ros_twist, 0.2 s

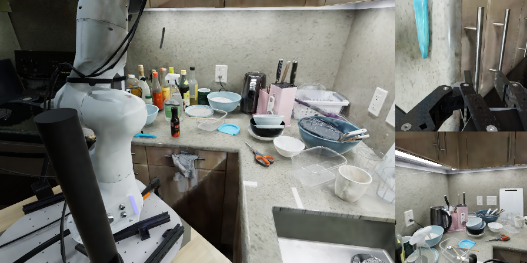R 150 376 7, 48 40 -78, -63 -46 -63, 34. Camera -192 -524 544, 64 61 -47, 69 -72 0

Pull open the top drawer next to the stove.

twist: {linear: {x: 0.001, y: -0.002, z: -0.001}, angular: {x: 0.00, y: 0.00, z: 0.00}}
gripper: {position: 0.034}
